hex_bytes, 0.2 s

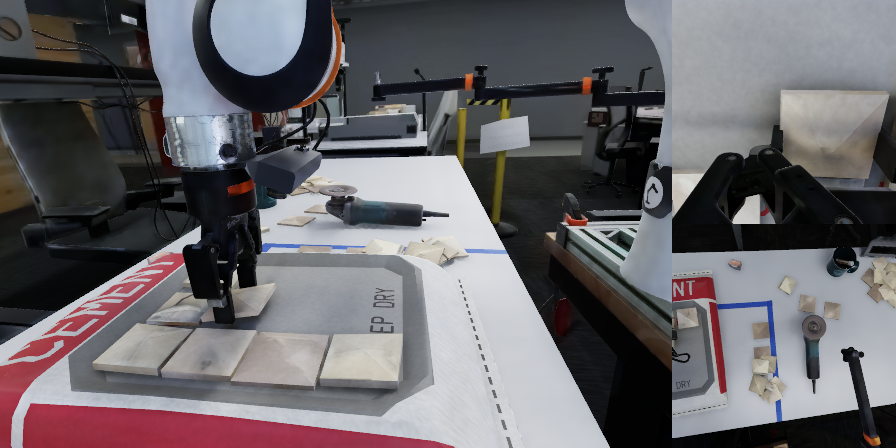R -131 225 409, 0 100 0, -16 0 -99, 67. Camera 310, -2 31 95, 100 6 0

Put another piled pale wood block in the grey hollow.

80080080080080080069F
